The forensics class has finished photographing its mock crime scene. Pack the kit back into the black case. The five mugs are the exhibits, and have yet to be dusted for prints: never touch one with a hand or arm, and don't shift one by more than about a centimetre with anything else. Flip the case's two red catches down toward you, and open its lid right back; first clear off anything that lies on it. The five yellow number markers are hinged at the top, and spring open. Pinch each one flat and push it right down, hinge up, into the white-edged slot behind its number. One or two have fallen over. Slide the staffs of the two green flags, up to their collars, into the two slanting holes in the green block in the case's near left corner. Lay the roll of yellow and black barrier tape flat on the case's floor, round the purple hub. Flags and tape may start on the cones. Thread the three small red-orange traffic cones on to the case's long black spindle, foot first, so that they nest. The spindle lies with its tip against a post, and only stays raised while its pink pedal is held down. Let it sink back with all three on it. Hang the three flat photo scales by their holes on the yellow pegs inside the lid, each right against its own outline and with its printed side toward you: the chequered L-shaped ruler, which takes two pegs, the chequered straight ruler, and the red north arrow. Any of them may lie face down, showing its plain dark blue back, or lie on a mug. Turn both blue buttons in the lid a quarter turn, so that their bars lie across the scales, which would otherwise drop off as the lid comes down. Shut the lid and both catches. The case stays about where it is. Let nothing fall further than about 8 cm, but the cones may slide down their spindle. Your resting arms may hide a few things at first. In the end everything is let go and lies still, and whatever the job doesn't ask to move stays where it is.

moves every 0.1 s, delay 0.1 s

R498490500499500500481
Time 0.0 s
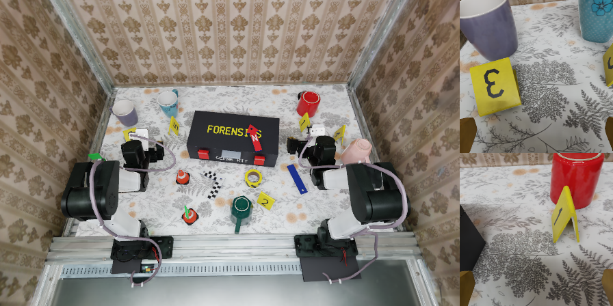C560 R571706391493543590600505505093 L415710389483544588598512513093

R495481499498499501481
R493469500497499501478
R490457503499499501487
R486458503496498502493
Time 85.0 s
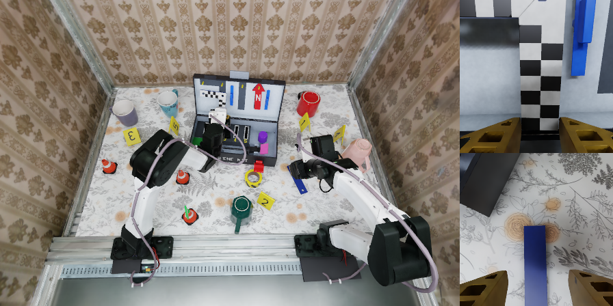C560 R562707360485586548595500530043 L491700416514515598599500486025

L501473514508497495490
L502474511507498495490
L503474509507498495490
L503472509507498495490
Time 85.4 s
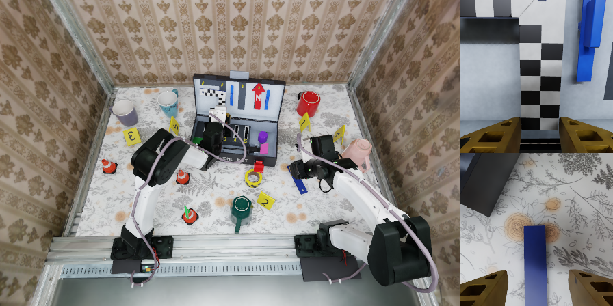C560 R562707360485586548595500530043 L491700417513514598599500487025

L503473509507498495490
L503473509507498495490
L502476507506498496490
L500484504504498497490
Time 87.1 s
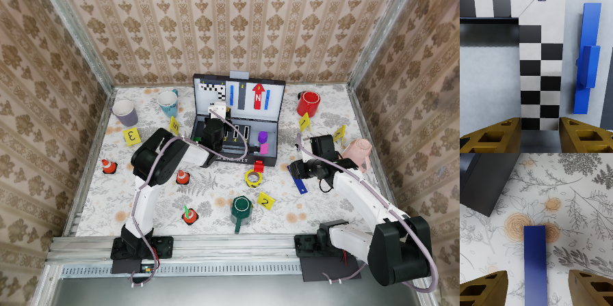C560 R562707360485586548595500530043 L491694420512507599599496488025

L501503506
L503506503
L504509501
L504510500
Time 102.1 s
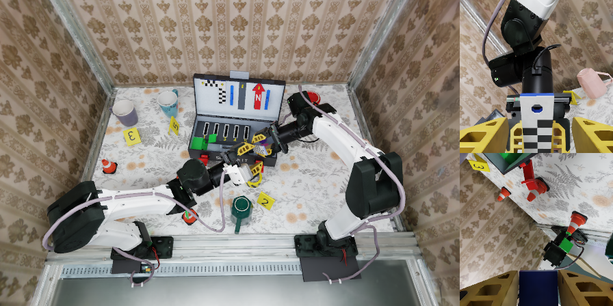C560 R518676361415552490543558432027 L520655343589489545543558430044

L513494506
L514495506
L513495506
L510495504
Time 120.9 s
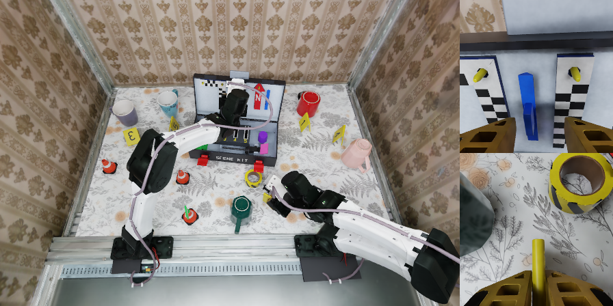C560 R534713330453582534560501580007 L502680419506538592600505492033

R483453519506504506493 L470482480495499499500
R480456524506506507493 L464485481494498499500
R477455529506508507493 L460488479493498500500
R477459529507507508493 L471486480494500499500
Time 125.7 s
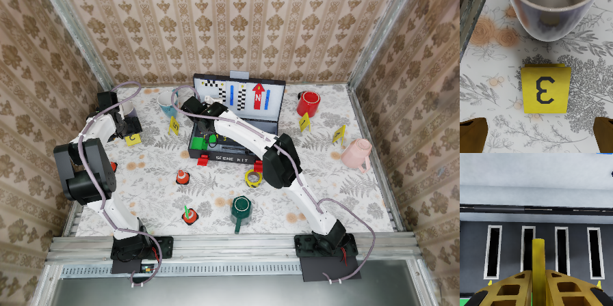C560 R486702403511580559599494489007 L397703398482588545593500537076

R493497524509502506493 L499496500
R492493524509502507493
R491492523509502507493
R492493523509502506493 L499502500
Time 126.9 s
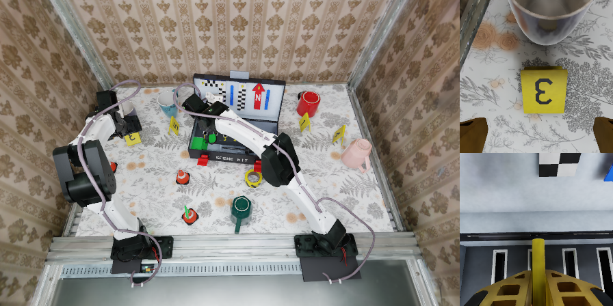C560 R485700411509575566599501486007 L397702398482587546593499537076

R501504497
R503505496
R503505497
R503504496
R503504497
R503504497
R503504497
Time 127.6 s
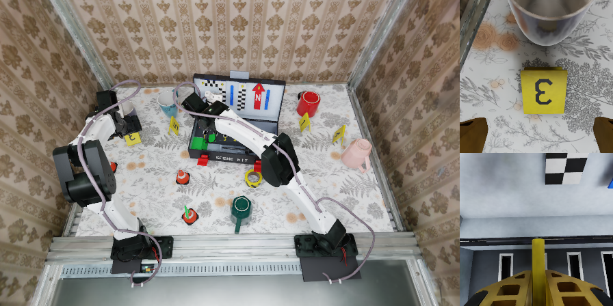C560 R484701411508575566599501486007 L397702398482587546593499537076

R502503497
R502503497
R502502498
hold
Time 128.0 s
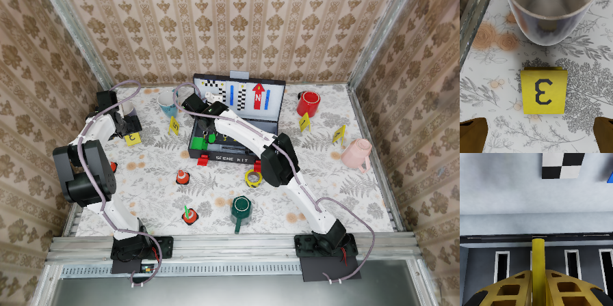C560 R485702410510576565599500486007 L397702398482587546593499537076

hold
hold
R499502499 L499511507
R499504499499499501493 L497521514
R499505498 L496529519
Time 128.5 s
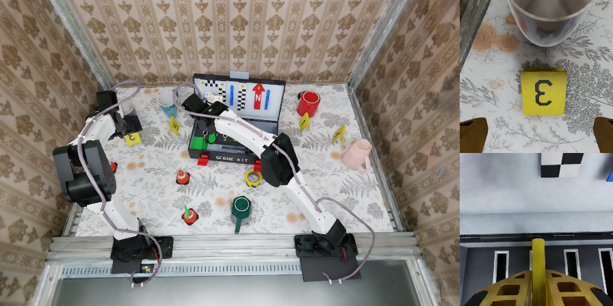C560 R485702410510576565599500485007 L397702399482586548593499537076

R499506498 L497535519
R497503499 L497529518
R497499501 L497516516
R497498502 L497511515
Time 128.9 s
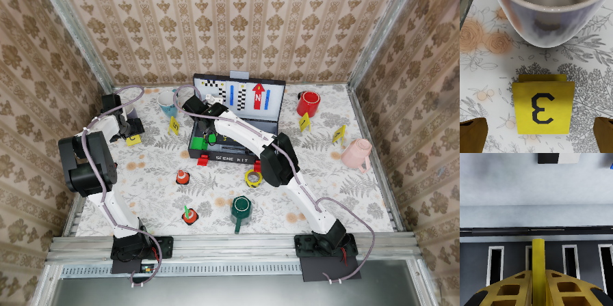C560 R486704409511577563599498486007 L396712402482588545593500537076

R497498502 L497510515
R496497502 L497512515
R496497502 L497512514
R496496502 L497509513
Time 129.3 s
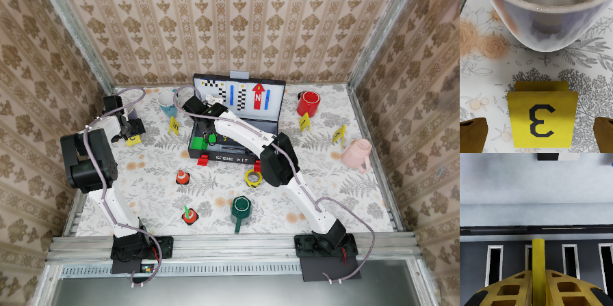C560 R486705409511577563599498486007 L396715404482587545593500537076

R497495502 L496507514
R497496501 L496506514
R499494500 L496507514
R499493500 L496506513
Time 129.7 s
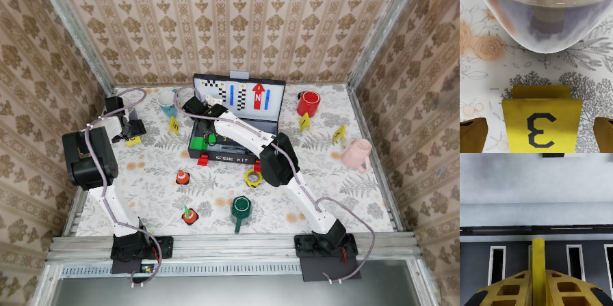C560 R485705409509577563599499486007 L396717405482587545593500537076

R500493501 L497503512
R500492501 L497501511
R500492501 L497500510
R499492500 L497501509
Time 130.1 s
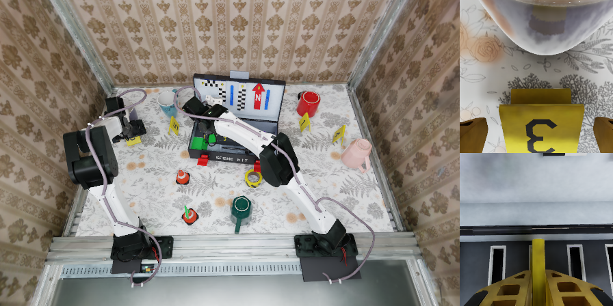C560 R485706409509577563599499486007 L395718406482587546593500537076

R499493500 L497501509
R500493501 L498501507
R500493501 L499502504
R500493501
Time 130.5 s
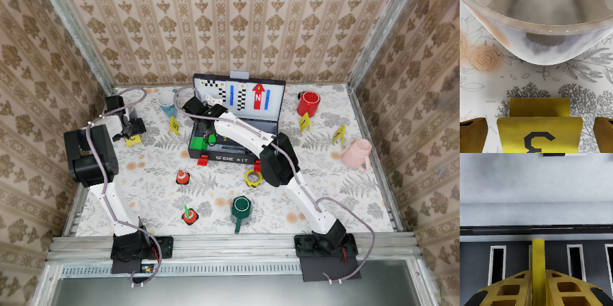C560 R485705409509577563599499486007 L395718408482587546593499537076

R499494500
R500496500
R500498501
hold
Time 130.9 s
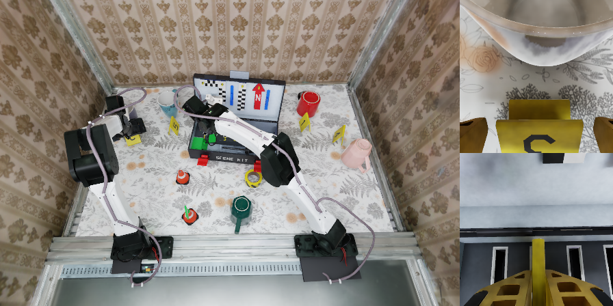C560 R485704410509577564599500486007 L395718408482587546593499537076

hold
hold
R500501500 L500500500500500500471
R500502500501499500493 L500500500500500500471
L500500500500500500484
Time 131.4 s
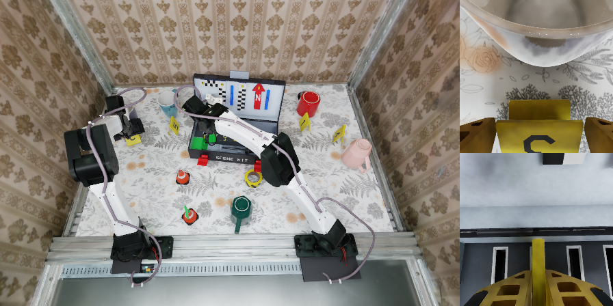C560 R485704410509577564599500486007 L395718408482587546593499537056

L500500500500500500492
R500503500 L500500500500500500492
R501506499 L500500500500500500492
R502507499
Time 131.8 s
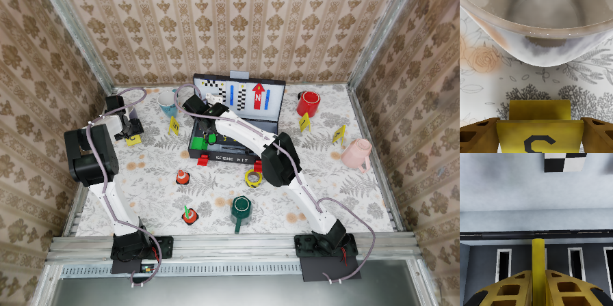C560 R485703410508576565599502486007 L395718408482587546593499537056

R501505499
R500503500
R499502501
R500503501
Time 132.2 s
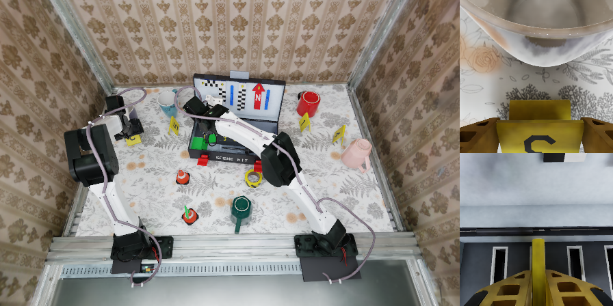C560 R485705410508576564599501487007 L395718408482587546593499537056

R500502500
hold
hold
R501504500
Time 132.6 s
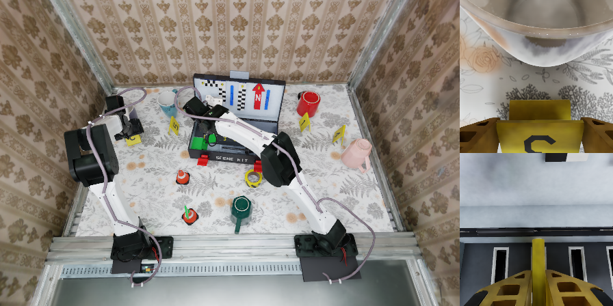C560 R485705410508576565599501487007 L395718408482587546593499537056

R501507500
R501512500
R500514500
R499510501
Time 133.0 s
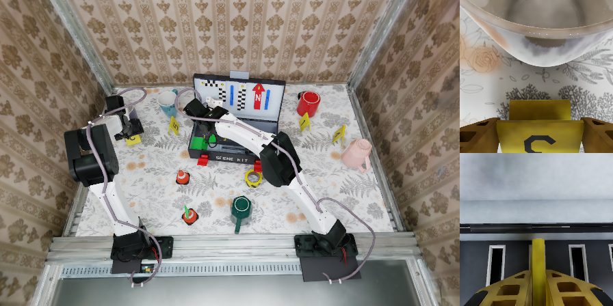C560 R485708409508576564599500487007 L395718408482587546593499537056

R499508501
R499508501
R500510500
R500509500
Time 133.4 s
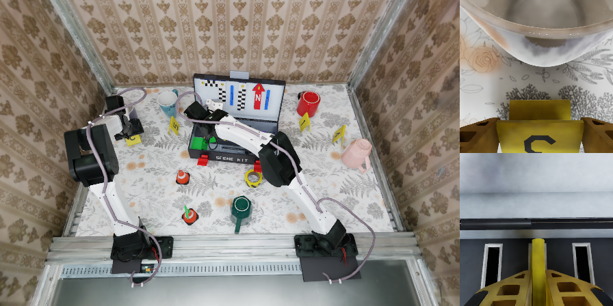C560 R485711409508576564599500487007 L395718408482587546593499537056

R499509501
R499509501
R499508501
R500507500
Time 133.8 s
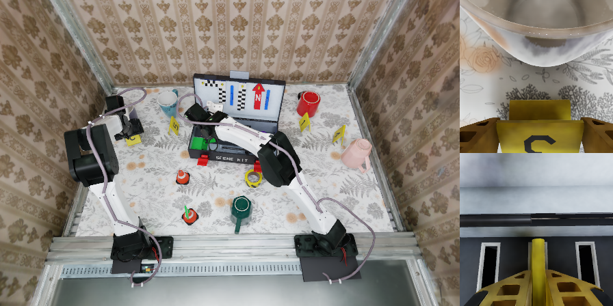C560 R485713410508576565599501487007 L395718408482587546593499537056

R500506500
R501506499
R501506499
R501506499
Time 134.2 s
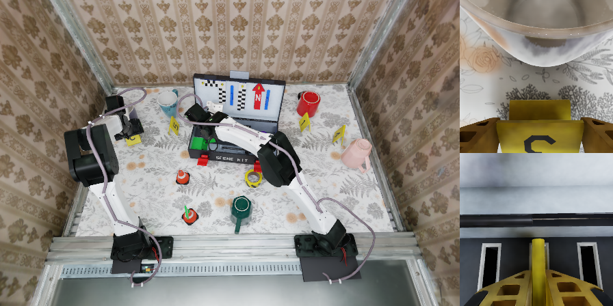C560 R485713410507576565599501487007 L395718408482587546593499537056

R501506499
R501506499
R501506499
R501505499
R501505499
R501505499
R501505499
R501505499
R501502500
R500500500500500500493
R500500500500500500514
R500500500500500500509
R500499500500500500506
R499497501
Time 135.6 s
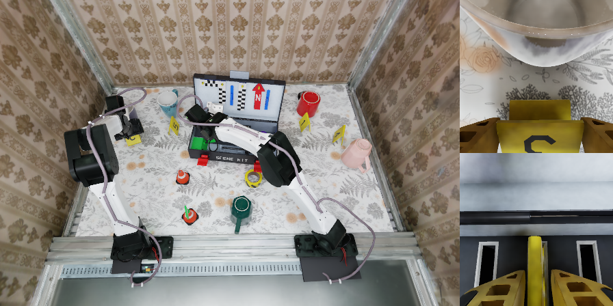C560 R485714409508576565599501487016 L395718408482587546593499537056

R499496501
R499496501
R499496501
R499497501
R499496501
R499485501
R499473501
R500461499 L501489495
R502455496 L503479490
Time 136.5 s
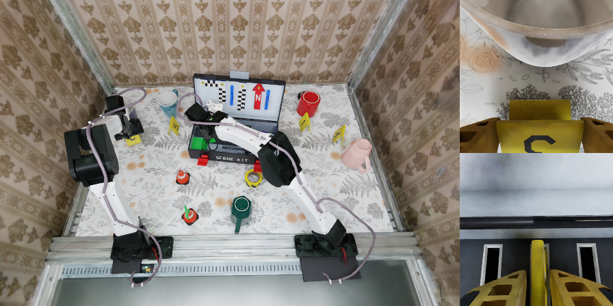C560 R484709411506575566599503487016 L395718408482587546593499537056

R505461486501500500500 L505467485
R507464478503501501500 L508456480
R507469469506502503500 L515453477500499496490
R503471465509502506500 L523457476501499492490
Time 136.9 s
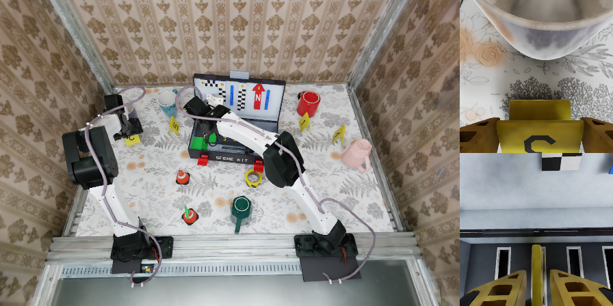C560 R486701406507574566599502487016 L396712405482587546593500537056

R498473468511503509500 L534467474499498487490
R496473473513503512500 L542475471498497483490
R496474479513504512500 L544480469497497481490
R498473478513505513500 L546482466496496480490
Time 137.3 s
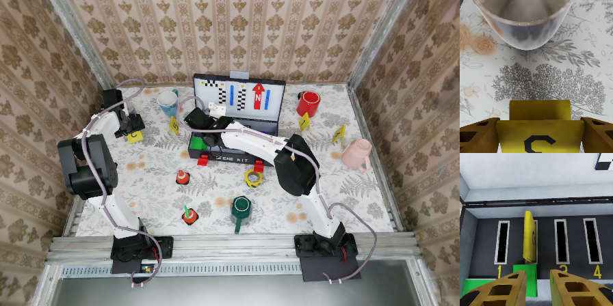C560 R487696395503570572599509488016 L405703402491587548592489537055

R498471476513505514500 L546485462494495479490
R499471472513505515500 L547487461492495478490
R499469468514504517520 L548487460491495478490
R499468466514505518520 L548487459490495478490
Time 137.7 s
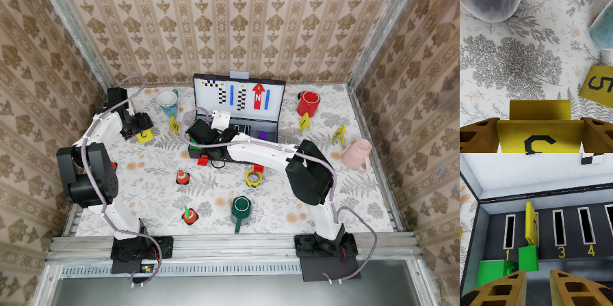C560 R487691385498563578597520487024 L417698397505589546588474540055

R500469465514505519511 L548487458489495479490
R499469465513505520507 L548486458488495479490
R501470465513505520507 L547487457486494479490
R502471466512505520500 L545487458486494480490
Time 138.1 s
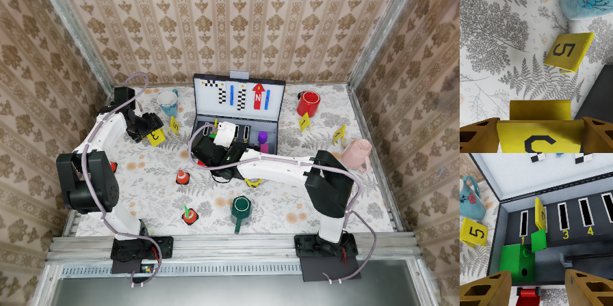C560 R487685373490553584593536489041 L430695391520589540582462544055

R503472465511505521507 L545484458485494480490
R504472465510505522507 L545481459485493481490
R504474466509505521500 L544480460485493482490
R505474466508505521500 L543477461484493482490
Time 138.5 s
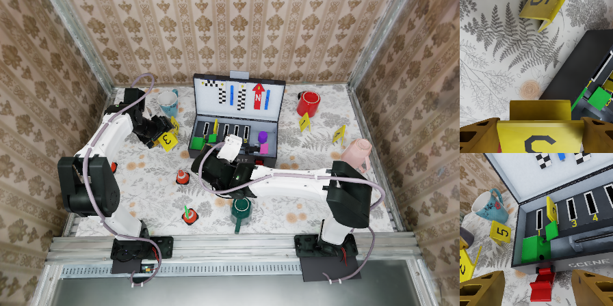C560 R488678360482543589585552492048 L443693383532590530574456551055

R505476466507505521500 L543474463484493482490
R507478468506505520500 L540473464484493483490
R507481472506505518500 L541473463483494484490
R507483476505504516500 L541473461482493485490
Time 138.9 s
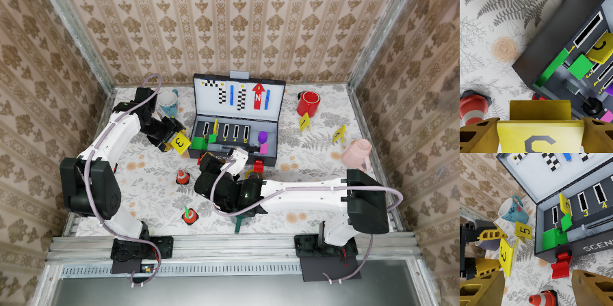C560 R488671349476534591574567494048 L456689377544588521565453560055

R507487480504504514500 L539474462482494486490
R507489485503503511500 L538475462480494487490
R506492489502503509500 L534476463480493488490
R506494492502503507500 L530478466481494489490
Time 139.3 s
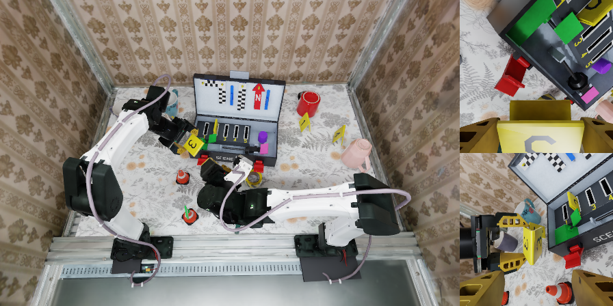C560 R488668344474529592566575495048 L468684372553584512558454567055

R505496494501502505500 L523484469483495491490
R505498496501502503500 L518486472484495493490
R505498497 L515488474485496494490
R505499497 L514488476486497495490
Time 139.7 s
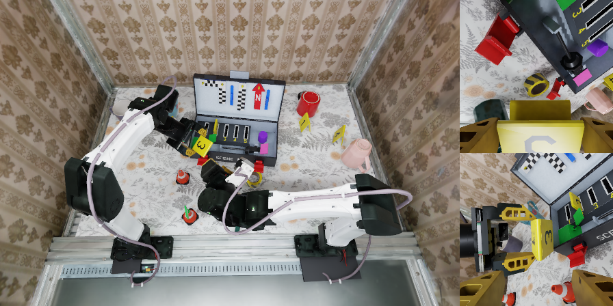C560 R489667343474528593563578494048 L475681368558581506553457573055

R504499497 L512490477487497496490
R504500497 L510492478487498496490
R504500498 L509494479487498497490
R503501499 L508494480487498497490
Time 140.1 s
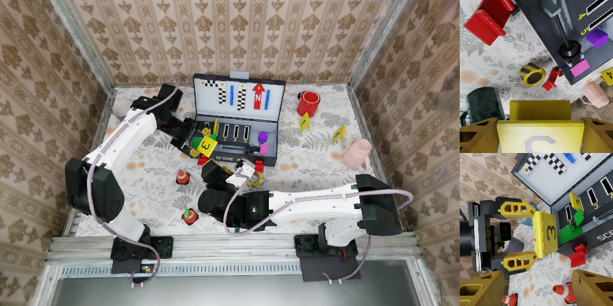C560 R489667343475527593562578494048 L478678366560580504550458576055

L509495480488498497490
L508497480488499498490
L505498481489499498490
L503498483490499499490
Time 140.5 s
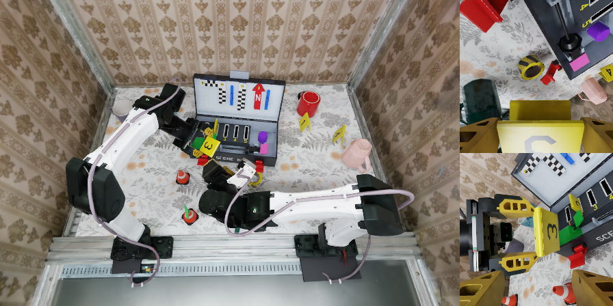C560 R490667343475527593562578494048 L480677365561579502549460577055

L501498484490499499490
L501498484491499499490
L501499484491499499490
L500499484491500499490
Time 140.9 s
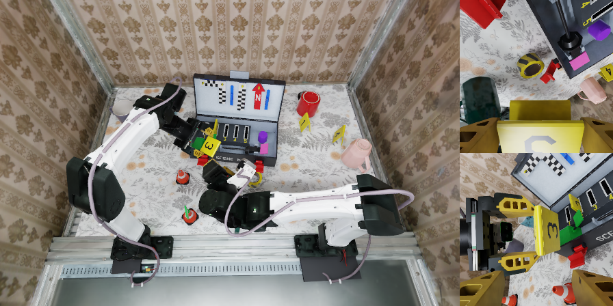C560 R490667343475527593562578494048 L481677364562579501548461578055

L500499486492500499490
L499499489494500500490
L500499493497500500490
L500499497
